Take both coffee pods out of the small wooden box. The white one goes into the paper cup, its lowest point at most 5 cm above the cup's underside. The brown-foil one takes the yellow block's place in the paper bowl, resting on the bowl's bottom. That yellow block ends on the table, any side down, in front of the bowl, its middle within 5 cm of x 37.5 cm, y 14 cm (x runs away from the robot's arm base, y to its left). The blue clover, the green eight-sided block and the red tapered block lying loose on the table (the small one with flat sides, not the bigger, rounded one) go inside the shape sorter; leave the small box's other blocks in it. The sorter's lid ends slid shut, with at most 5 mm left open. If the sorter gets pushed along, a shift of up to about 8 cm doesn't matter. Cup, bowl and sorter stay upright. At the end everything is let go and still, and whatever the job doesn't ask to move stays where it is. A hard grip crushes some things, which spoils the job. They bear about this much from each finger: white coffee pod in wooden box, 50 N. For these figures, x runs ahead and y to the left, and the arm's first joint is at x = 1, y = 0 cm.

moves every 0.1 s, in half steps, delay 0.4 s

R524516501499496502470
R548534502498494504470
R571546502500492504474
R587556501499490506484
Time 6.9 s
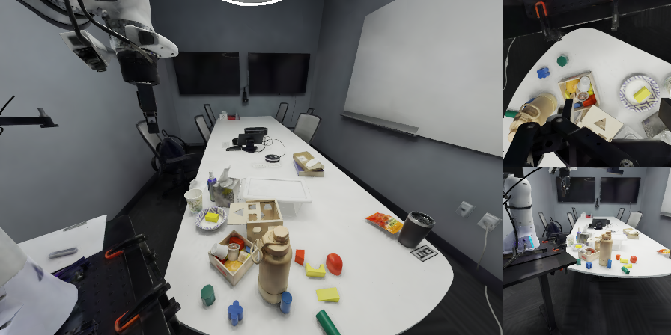C527 R438529350501599484446514583088e366445266

R591560501497488505494
R592560504496486507500
R572544508497488505500
R575540511497490505500
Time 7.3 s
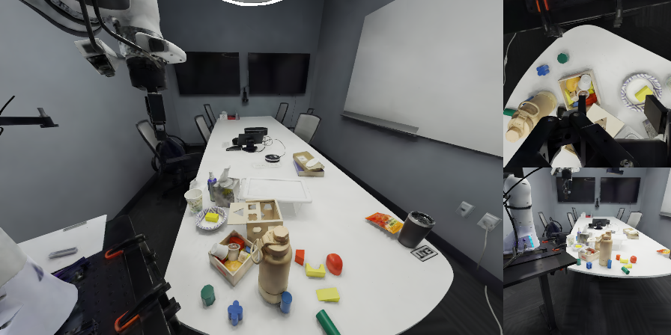C527 R444533350500599484444513582058e370443269

R581538512498488504500
R590542512498488504500
R576534509498490504500
R580538509498490504500
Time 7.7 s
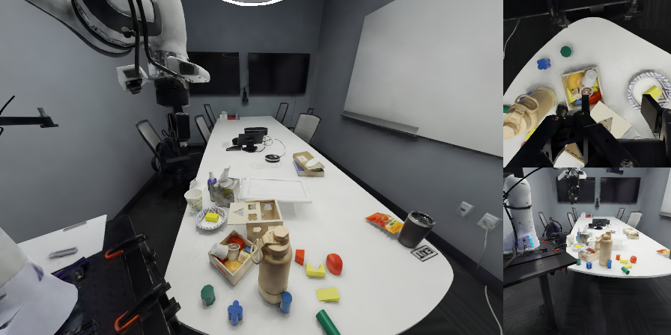C527 R454543349497598483439512579058e378440277

R585540509498488504500
R594546509499486506500
R579538508498488504500
R582540510497490505500
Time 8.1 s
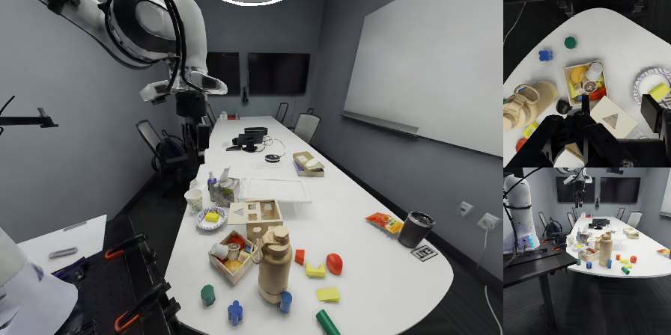C527 R464549350496598482436511576058e387439283

R587544510498488504500
R593546511498488504500
R581538508498490504500
R583542508498490504500
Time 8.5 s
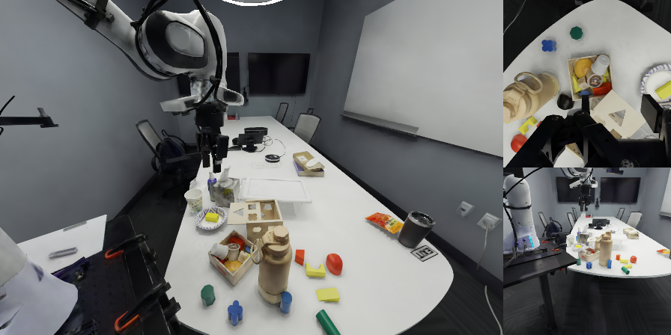C527 R474556350494598481432510573058e396440290

R588544508498488504500
R596550510498486504500
R581540508498488504500
R586544508498488504500
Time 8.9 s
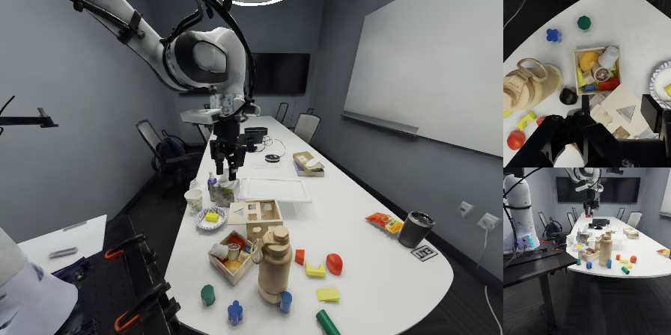C527 R484562350492598480429508570058e406442296

R590546508498488504500
R597550509498488504500
R584542507496490503500
R586546508496490503500
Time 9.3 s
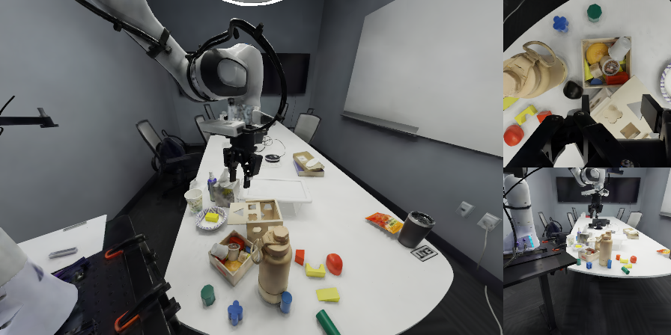C527 R493569351491597480426507566058e415445302

R590548508498488504500
R597550509498486504500
R582540506498488504500
R585544505496488503500
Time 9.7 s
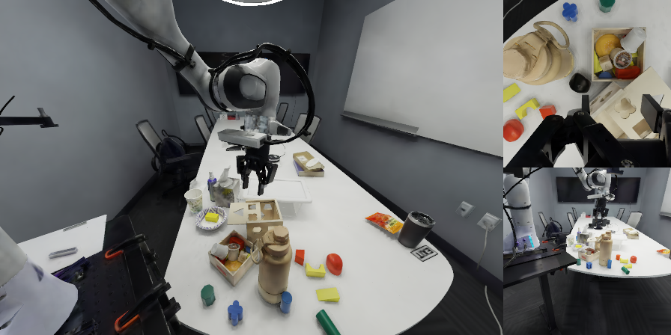C527 R503576351489597479423506563058e425451307

R588546504496488504500
R594550505496488504500
R578540501495490506500
R580542500495490506500
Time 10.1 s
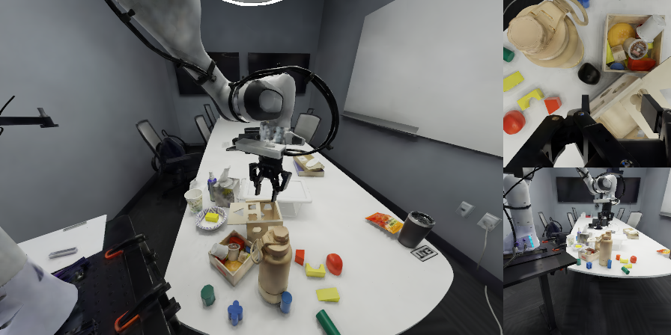C527 R514583352489597478420504559058e434457311

R585544500495488506500
R591548501495488506500
R578540501495490506500
R577548499495490506500
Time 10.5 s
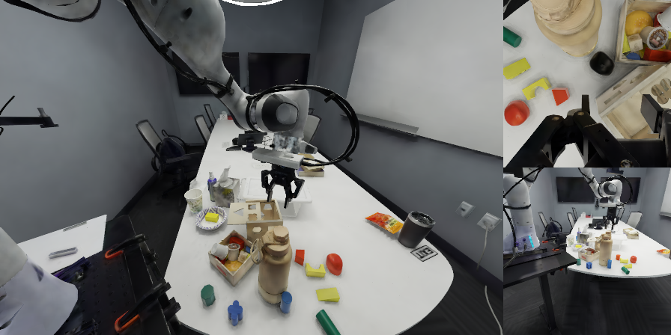C527 R524590352488597477417503556058e442466315

R577556499495488506500
R580564498494486508500
R566554498495488506500
R560564497495488506500
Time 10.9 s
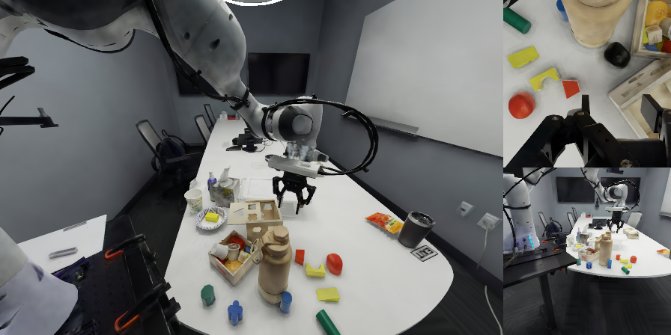C527 R533596353487596476415501552058e450476317

R555572494495488506500
R551576492496486507500
R544566493496488507500
R533562492497490505500
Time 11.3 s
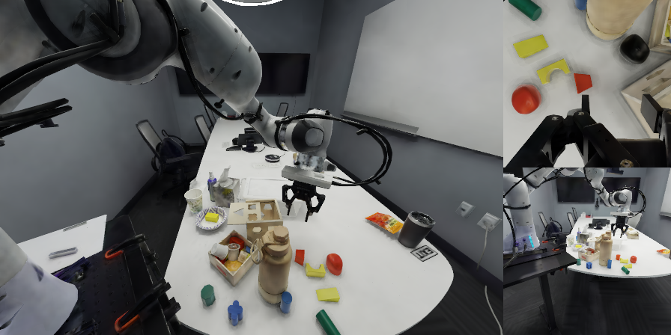C527 R541605352485596474412499548058e456488319

R526552493496490504500
R519544494496492503500
R516536495496492503500
R513530496496494503500
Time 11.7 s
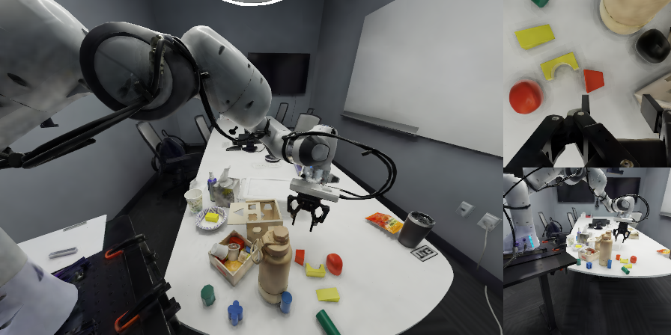C527 R546616351483595473410497543058e460499320

R512522495498494504500
R512518495498494504500
R511516492498494504500
R510516494496494503500
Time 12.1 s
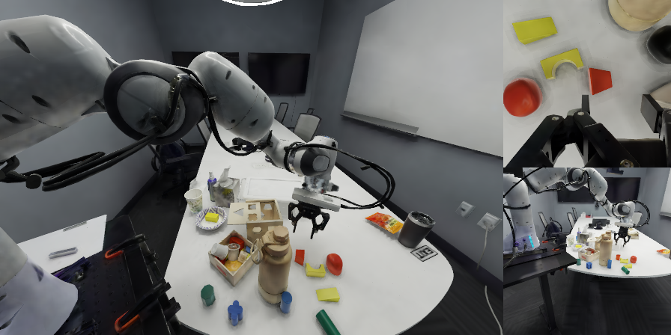C527 R547623351483594472409496541058e462507321

R508516493
R507512495
R507506495
R509500496
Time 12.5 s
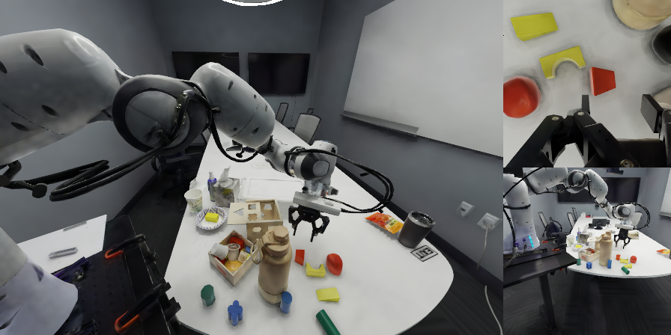C527 R547627350483594471408495539058e462510321

R509496496
R508496497
R506498496
R504500497
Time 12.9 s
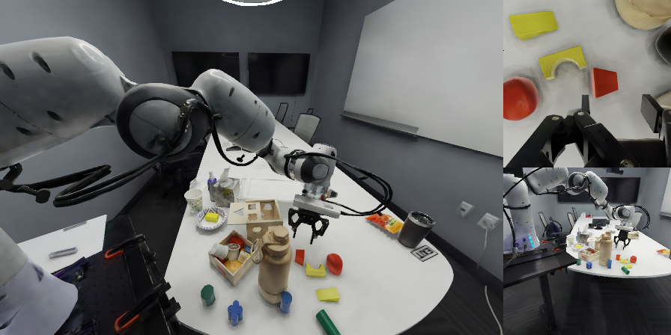C527 R547629350483594471408495539058e462512321

hold
hold
hold
hold
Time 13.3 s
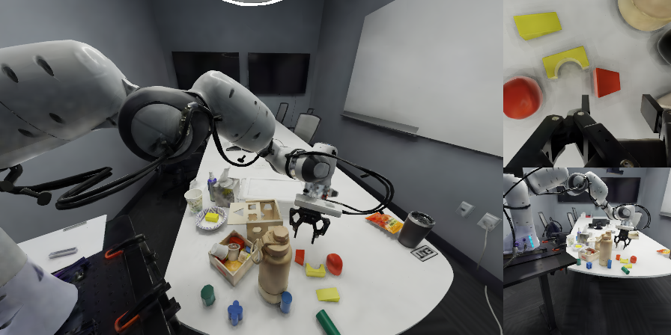C527 R548628349483594469408495538058e463513321

hold
hold
R495518497502496501500
R490536493502490501500
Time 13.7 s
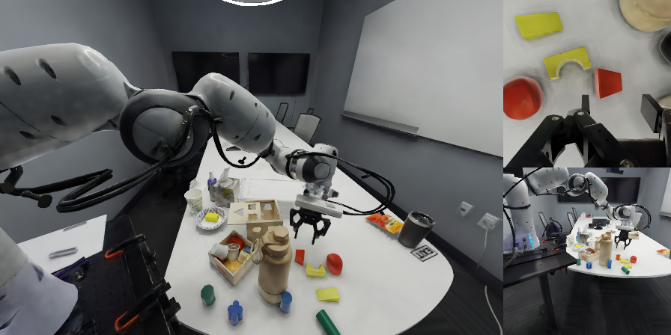C527 R548628349483594470408495538058e463514321

R490536493502490501500
R492544489501494498500
R494544490
R495542488
R496532491
R497528492
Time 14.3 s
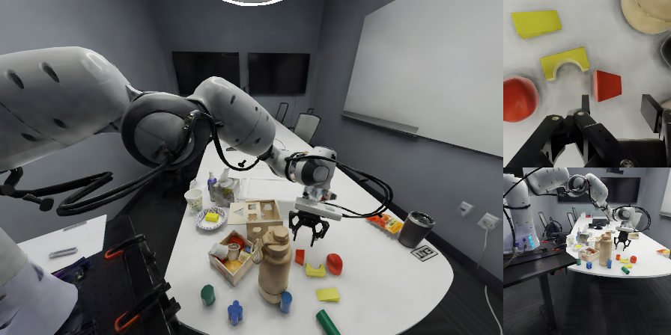C527 R547632348482593469406494535058e463516321

R498522495
R498522495
R496524494
R496524494
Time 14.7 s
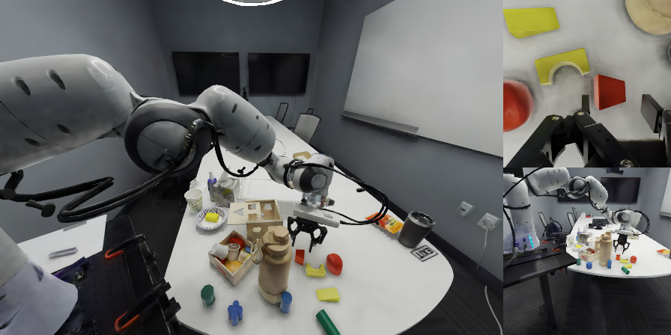C527 R546637347482593468406494534058e463518320

R497526492
R498520495
R500514496
R501508498
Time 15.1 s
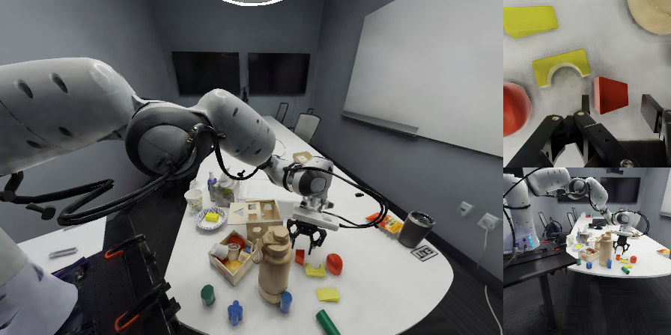C527 R546640346482593468406494534058e463519320

R501506498
R499504497
R497500496
R497496496
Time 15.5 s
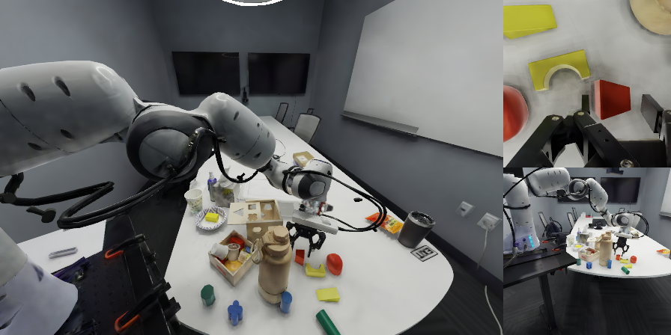C527 R545642346482593469406494534058e463520320

R497492496
R499490497
R498490499
R498494499
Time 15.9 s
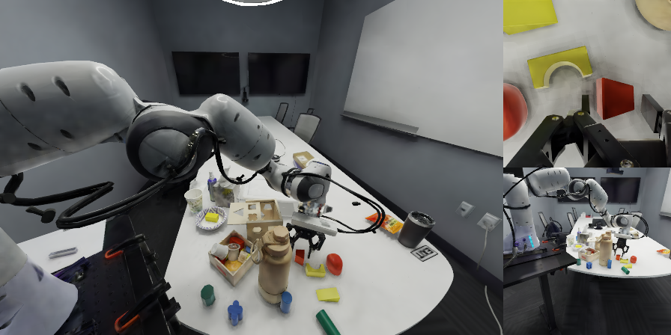C527 R546643346484594470406495533058e463520320

hold
hold
hold
hold
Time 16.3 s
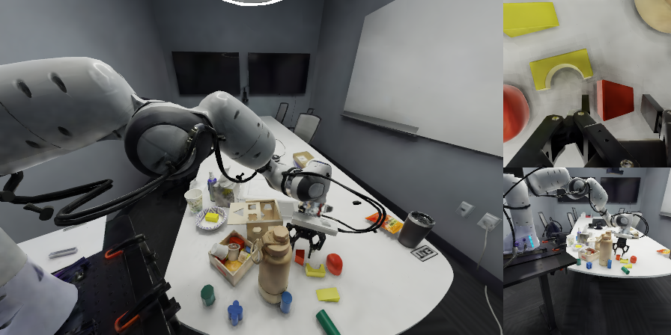C527 R546642345484594470406495533058e463519320

hold
hold
hold
hold
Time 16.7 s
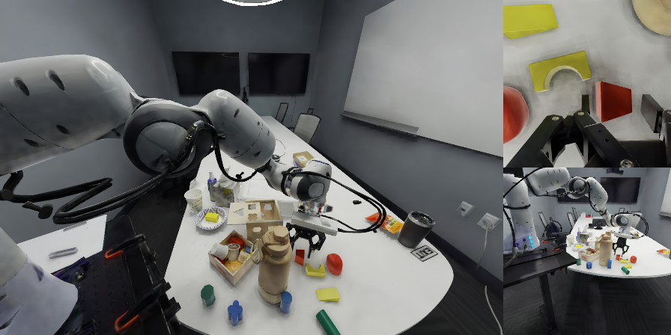C527 R545642345484594469406495534058e463518320

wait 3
R502502501500500500460
R502500501500500500460
R502500501500500500460
R502500501500500500460
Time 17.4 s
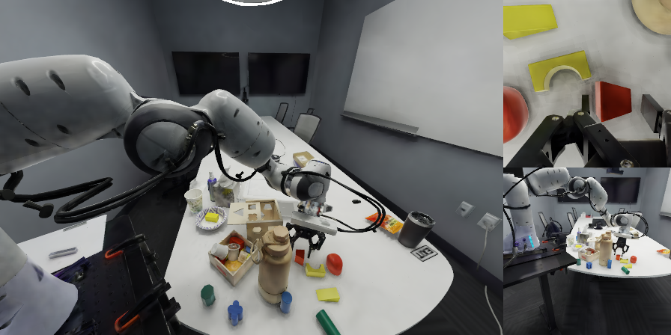C527 R545642345484594469406495534058e463518320

R502500501500500500466
R502500501500500500468
R507466513500500500468
R514432525500500500469
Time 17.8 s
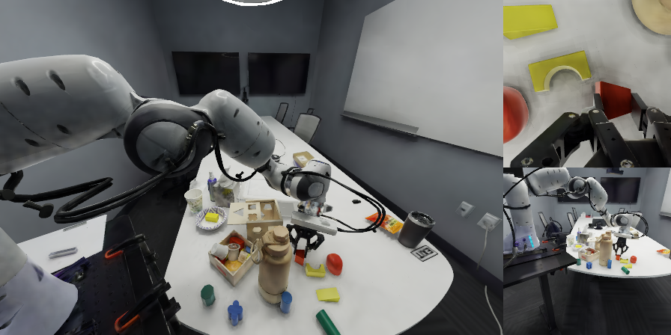C527 R545642345484594469406495534032e463518320

R507400530499510497490
R494378529498522495490
R479366523497534492490
R462362517497542492490
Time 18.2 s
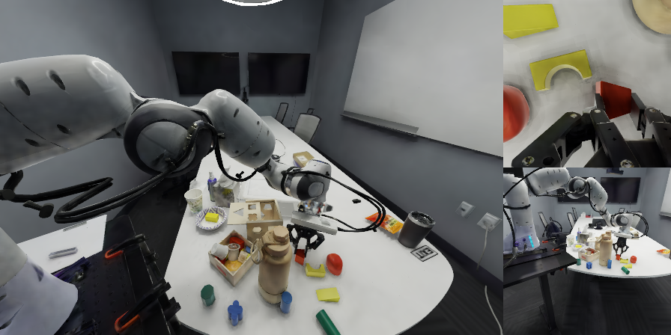C527 R547640346485594469406496533032e463516320

R450362510496548494490
R443362507496550494490
R439366510497552492490
R434370511497552492490
